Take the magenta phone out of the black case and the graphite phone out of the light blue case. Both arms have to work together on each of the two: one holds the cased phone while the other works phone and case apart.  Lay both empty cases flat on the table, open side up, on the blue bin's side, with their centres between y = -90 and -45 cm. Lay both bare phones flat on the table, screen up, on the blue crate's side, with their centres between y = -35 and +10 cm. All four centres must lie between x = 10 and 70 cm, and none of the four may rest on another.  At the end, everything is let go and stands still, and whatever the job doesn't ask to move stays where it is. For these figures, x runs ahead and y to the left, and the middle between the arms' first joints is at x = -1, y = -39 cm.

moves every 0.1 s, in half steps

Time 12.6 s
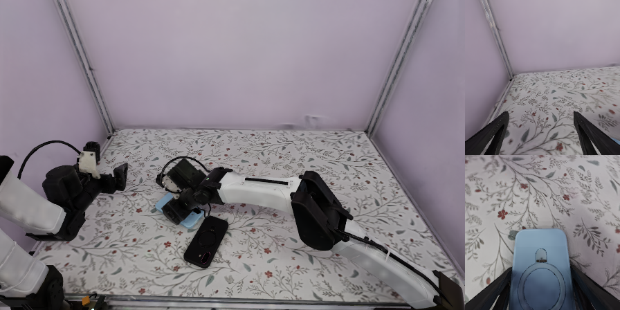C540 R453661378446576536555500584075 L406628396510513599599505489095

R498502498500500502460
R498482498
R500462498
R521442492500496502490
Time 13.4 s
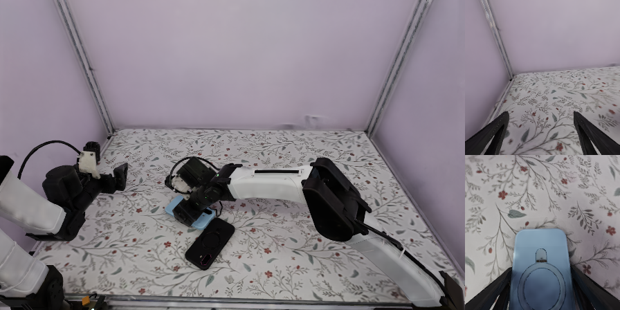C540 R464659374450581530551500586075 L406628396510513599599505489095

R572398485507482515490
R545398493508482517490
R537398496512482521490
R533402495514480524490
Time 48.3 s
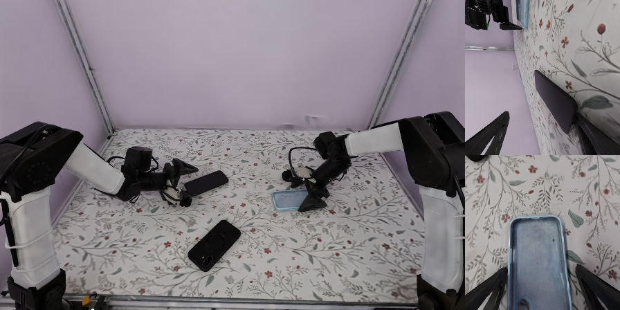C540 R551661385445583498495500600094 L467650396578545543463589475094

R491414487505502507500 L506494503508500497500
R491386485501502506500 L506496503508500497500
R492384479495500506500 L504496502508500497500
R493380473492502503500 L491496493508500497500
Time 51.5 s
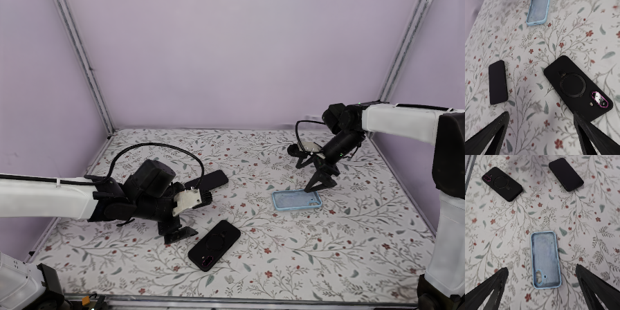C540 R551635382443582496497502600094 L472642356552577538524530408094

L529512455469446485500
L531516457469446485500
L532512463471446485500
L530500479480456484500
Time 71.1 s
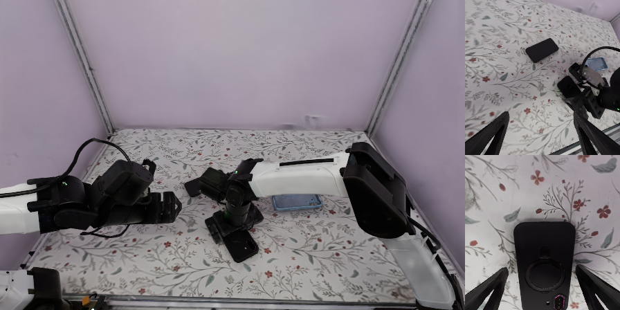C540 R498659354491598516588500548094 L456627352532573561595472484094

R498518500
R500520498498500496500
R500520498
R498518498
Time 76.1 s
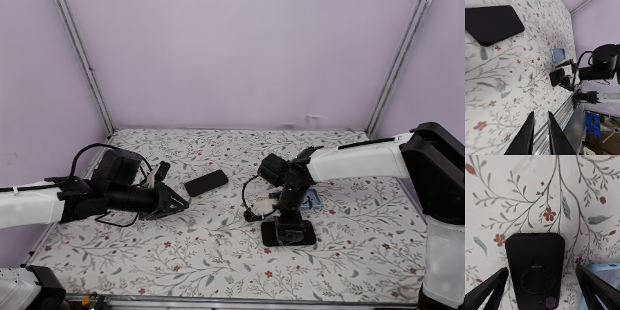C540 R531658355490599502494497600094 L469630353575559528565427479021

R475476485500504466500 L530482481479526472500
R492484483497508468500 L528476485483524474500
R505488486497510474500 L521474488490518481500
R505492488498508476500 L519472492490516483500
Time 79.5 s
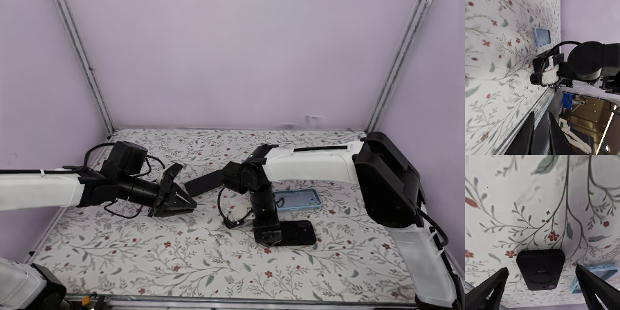C540 R524656353518598503497498600094 L475627351588548502548413485021

R492506497
R494502497
R494502497
R494502497
R494508497498496500500
R496514498496496498500
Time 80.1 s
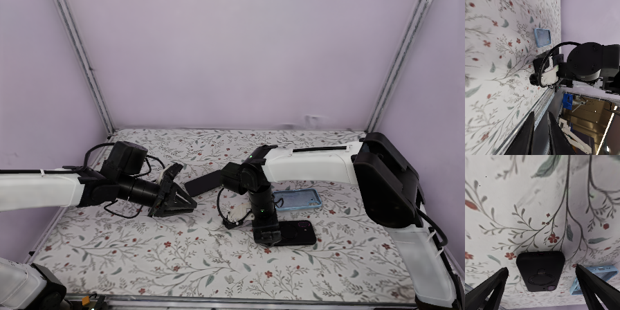C540 R523656353518598503496498600094 L475627351588548503548414485021

R498516498
R500518498496498496500
R500518498
R500516498496500498500
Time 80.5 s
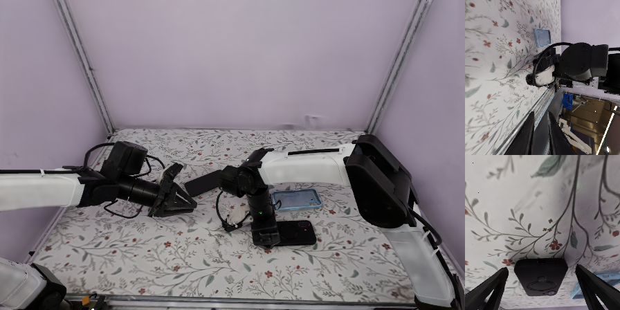C540 R523659353520598502496499600094 L475627351588548503548414485021

R500516498496500496500
R500516498
R500514498
R505516494496500496500
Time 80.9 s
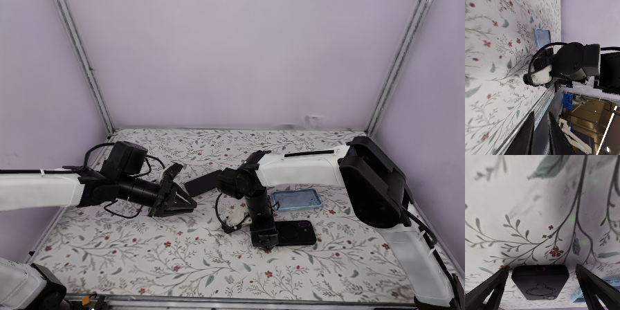C540 R523661353521598501495500600094 L475627351588548503548414485021

R500500500500500500500
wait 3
R500500500500500500460
R500500500500500500460
R500500500500500500460
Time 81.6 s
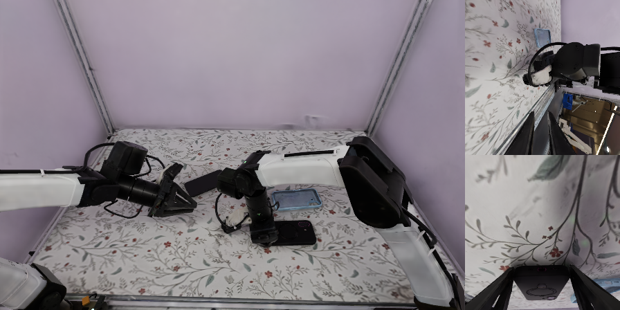C540 R523661353521598501495500600075 L475627351588548503548414485021

R502500500500500500460
R502500500500500500460
R502500500500500500460
R500492500498500516490
R500484500497500532490
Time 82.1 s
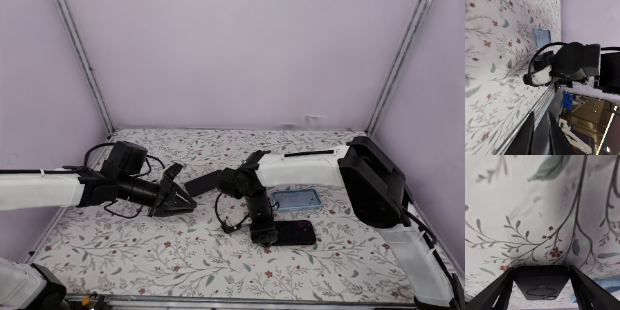C540 R523661353521598501495500600075 L475627351588548503548414485021

R502476498495500546490
R498470496492500556490
R498466500492500559490
R492458501494500562490
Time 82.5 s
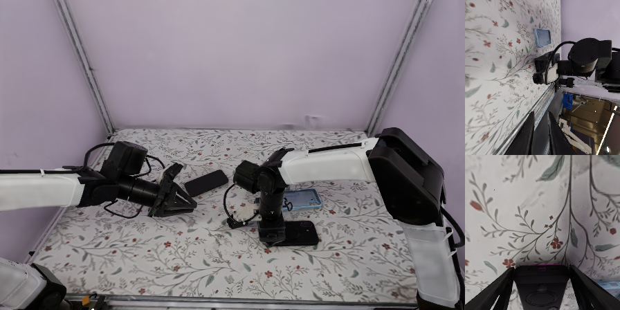C540 R524659353498600499495501600075 L475627351588548503548414485021

R492456501495500564490
R490454501495500566490
R488454499495498566490 L518506500498498500500
R488454499495498568490 L536510502494496499500
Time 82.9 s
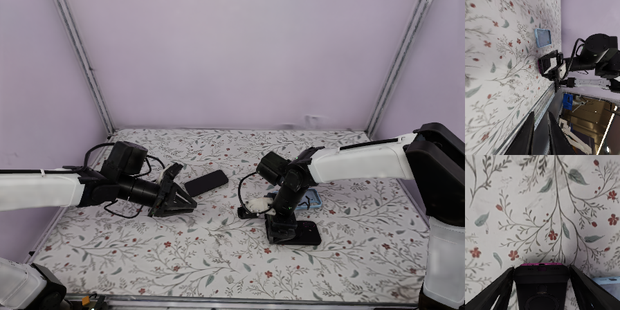C540 R525656353472596497497502600075 L476628351587548503548414486021

R488454499497498566490 L564518503492494499500
R488454499497498564490 L586518503490492497500
R486456499498498554490 L582506508494490495500
R486456499499496552490 L587496519499488494500
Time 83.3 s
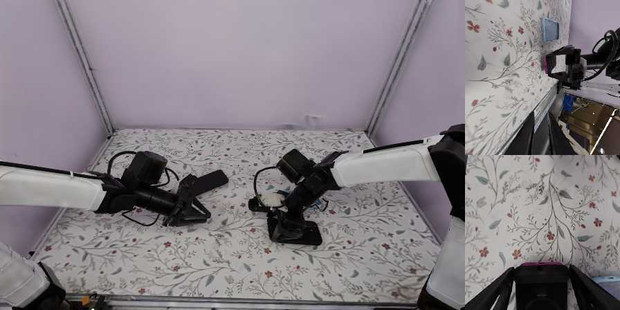C540 R526653353452588496497503600075 L483635349585552500552415492021

R488456499501496550490 L594484526501486490500
R488454497501496552490 L600484526501488490500
R490452497500496554490 L604490521499488490500
R492450497500496554490 L600494520497488490500
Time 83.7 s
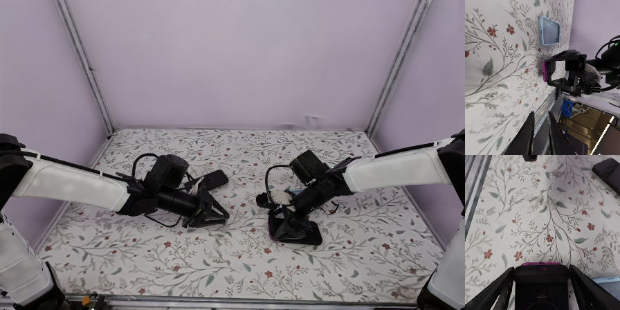C540 R527652353436577496498503600075 L497639351585553502553415496021

R492452497503496553490 L596490520499488490500
R490454497504496543490 L573484518501490490500
R492454499504496543490 L565480515501490490500
R494452499502496540490 L559480514499490490500
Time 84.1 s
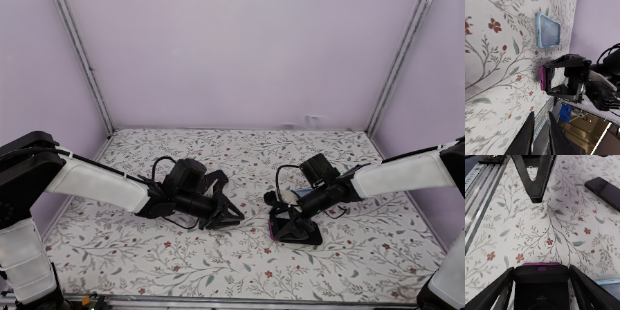C540 R527650353426567496497503600075 L506641352585553504553415499021

R494450499502496542490 L559484512499492490500
R494450499502498540490 L556486508499494490500
R494452499504498537490 L548484505499494492500
R494454497504496539490 L544480506499494490500
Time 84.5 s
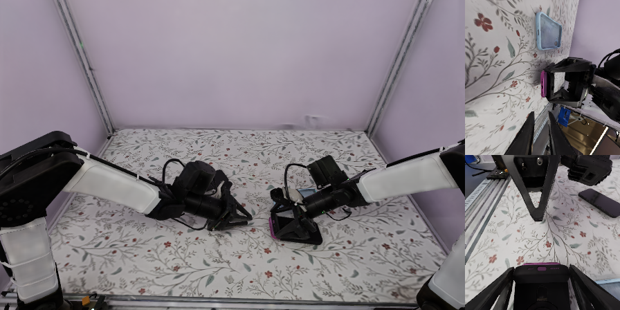C540 R528648353419559497498503600075 L511644353585553505553415502021

R494456495504496539490 L544478506499494490500
R496456496504494541490 L542480506499494490500
R496456496504494541490 L540482504499494492500
R496456496504494541490 L538482504499496492500
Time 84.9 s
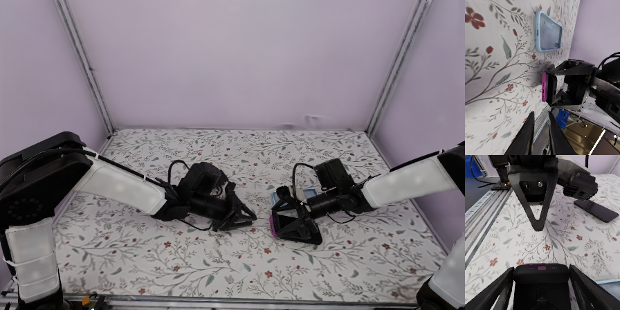C540 R528647354413550498500503600075 L513645353585553506552415505021

R497460494505492533490 L534478503499496492500
R495466493503492526490 L528476503501498492500
R493470491502492520490 L524476502501498492500
R497476492500492516490 L524476500503498492500
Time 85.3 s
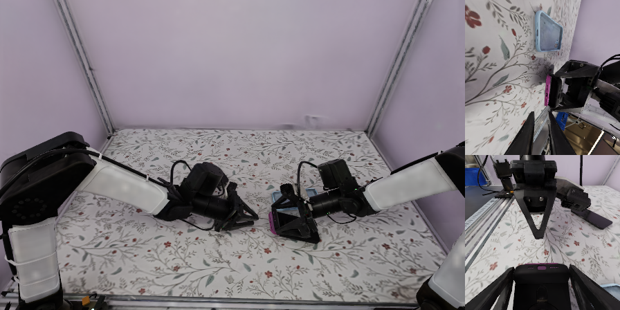C540 R528644354410544499499501600075 L514645354585553506552415506021

R499480490501494514490 L522476500503498492500
R499484490499494514490 L522476500503500492500
R499486490499494512490 L520478500503500492500
R499488492499496508490 L514484503503500494500
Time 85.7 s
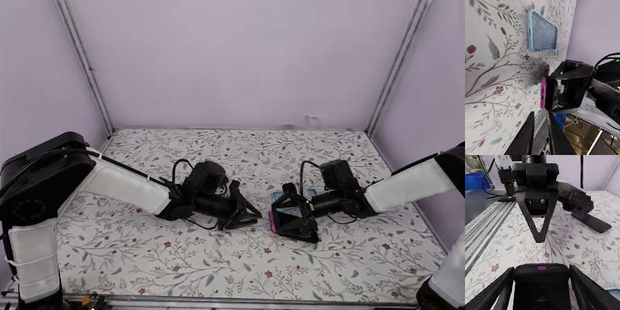C540 R528643353408539497497500600075 L517642354586550507550413505021

R499492494 L506494501
R500498496
hold
hold
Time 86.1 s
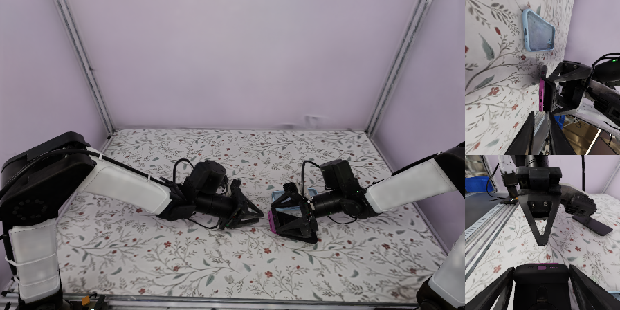C540 R527642353407537496496500600075 L518641354587549507549413505021

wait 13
L502506500
L508510501
L512514499498502502500
L516512502
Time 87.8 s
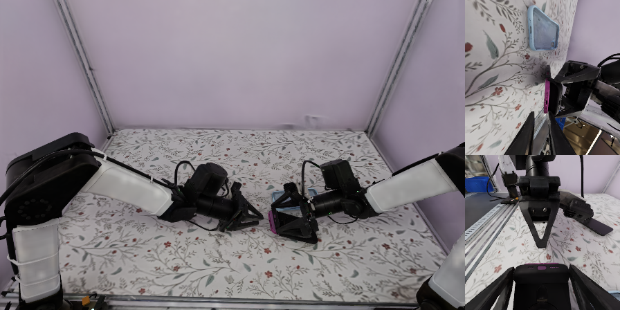C540 R527642353407538496496500600075 L518644353586551506550414506021

L520504504
L523496506
L523492506
L519488506
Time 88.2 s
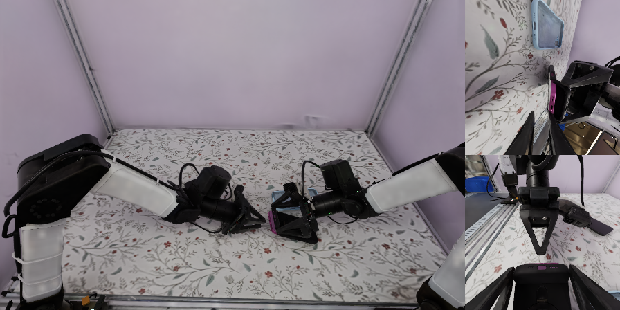C540 R527642353407538496496500600075 L520647353585552505552415506021

L513484507
L511482507
L511482507
L509484507
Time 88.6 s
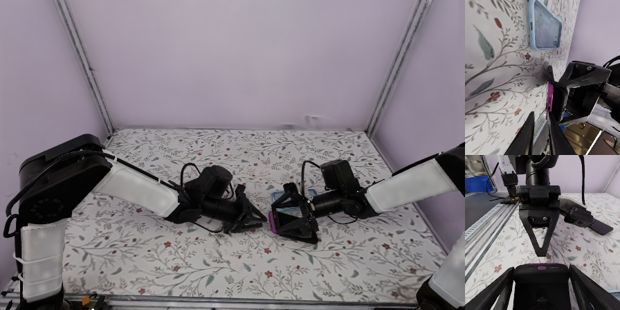C540 R527642353408538496496501600075 L521646353586551505551414506021

L506488505
L508498501500502500500
L510506501
L514508499
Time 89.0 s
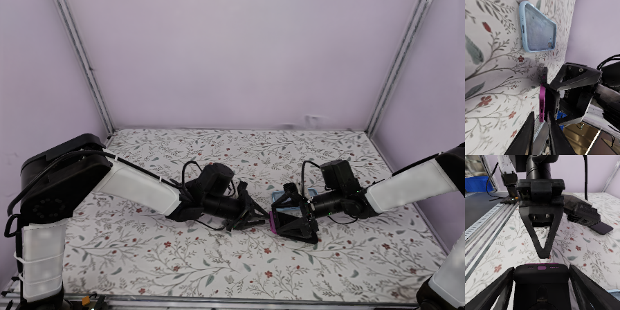C540 R527642353408538496496501600075 L522644354587549506549413505021

L514516497
L513520495
L510516497
L510512499498502502500
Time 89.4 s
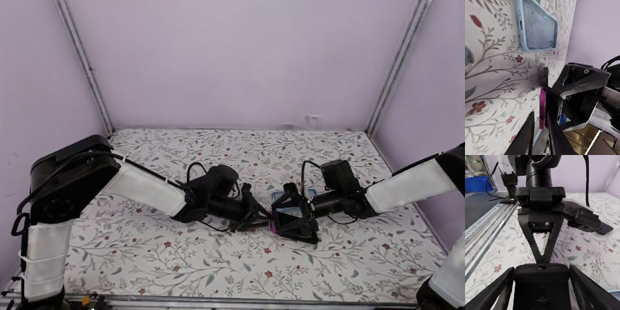C540 R528642353408538496496501600075 L525646354587549505549413504021

L512508499
L516506500
L510508497500502502495
L504506496500502502495
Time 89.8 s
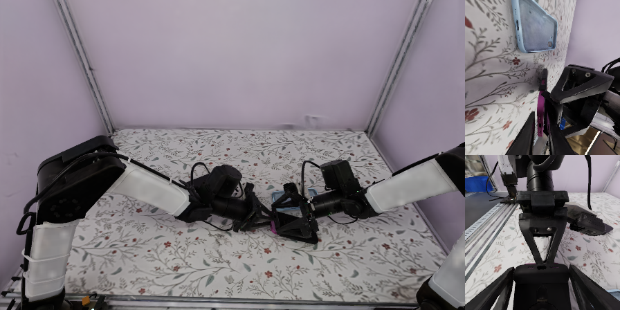C540 R528642353408538496496501600075 L527647354587549505549413504018

L500504496
L498506498
L498506498
L498506498
L498506498
L498506498
L498506498500502502483
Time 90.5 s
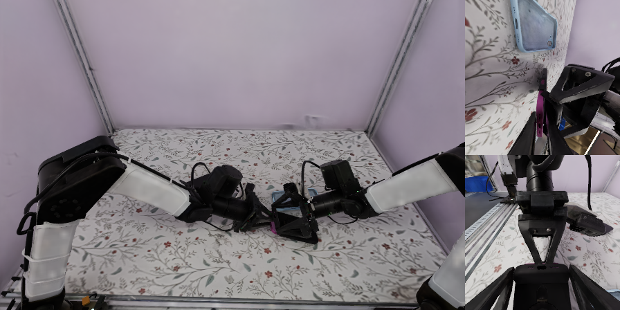C540 R528642353408538496496501600075 L527647354587549505549413504012

L498504498500502502483
L498502498500502502492
L500502498500502500492
L500502498498502500492
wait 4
L500500500500500500492
hold
hold
hold
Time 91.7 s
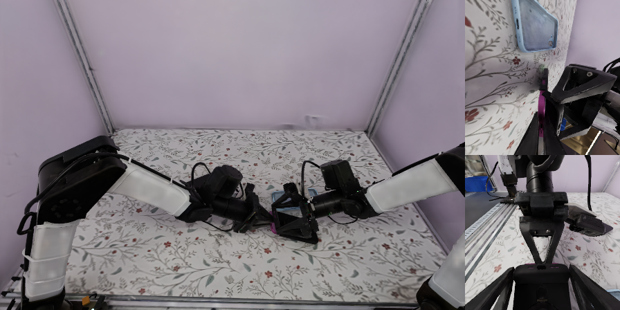C540 R528642353408538496496501600075 L527647354587550505550413504008

R500498500500500500521
R500498500500500500521
R500498500500500500520
hold
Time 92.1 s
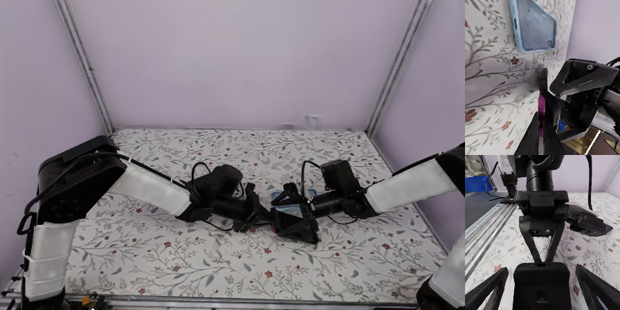C540 R528642353408538496496501600094 L527647354587549505549413504008

L498504500
L498504500
L498504500
R522468502505506494500 L498480500500500496492
R544438505509512489500 L498454500499500490492
R570430507511516487500 L498436500499500488492
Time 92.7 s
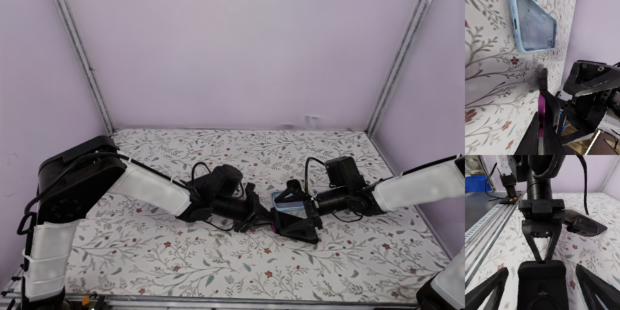C540 R531636353408539501500498600094 L527646354587549505549413504008

R582444508512514485500 L498420498500500484492
R580478506504512484500 L500408496500500482492
R568500501498508484500 L500402496502500482493
R544500499499502488500 L500412498502500484493
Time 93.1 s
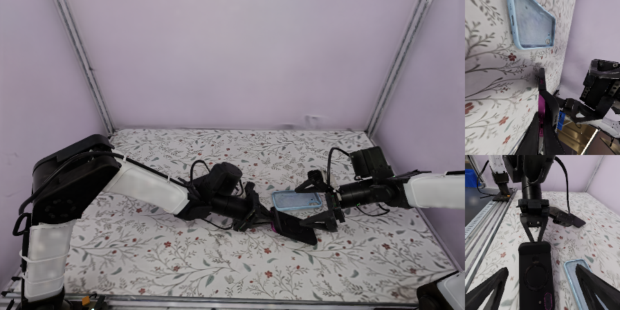C540 R543631354411544510508494600094 L527644353587549503549413506007

R534494501503502490500 L504414502522508482493
R530492505507502493500 L506414503536514482493
R529490509507504493500 L508416505546518481493
R527490511509504495500 L508414505548520481493
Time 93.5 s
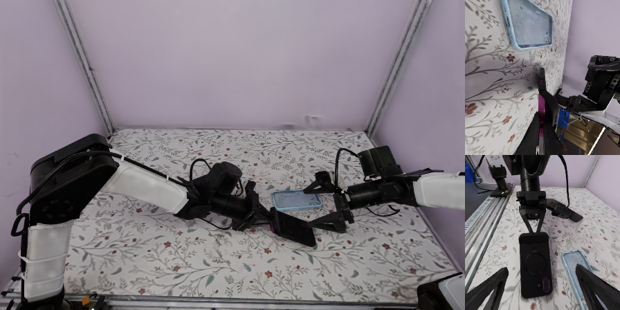C540 R547631353413547512510493599094 L526644353586550503550414496007

R523492508507502495500 L508414505546518481493
R521494508507502495500 L508416505544518480493
R521494508505502494500 L507418507544516480493
R519492508507504495500 L507420507542516482493
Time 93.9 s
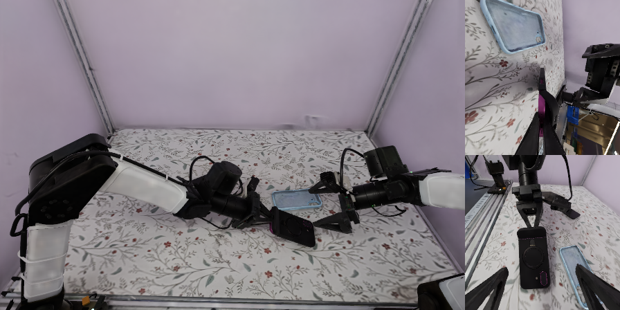C540 R551631354414549514512492599094 L527643353587549502549415479007

R515492508504502496500 L505422507538512482493
R509492509 L505424507570528483493
R505494507 L505424509604544485493
R501496508 L505426509634558488493
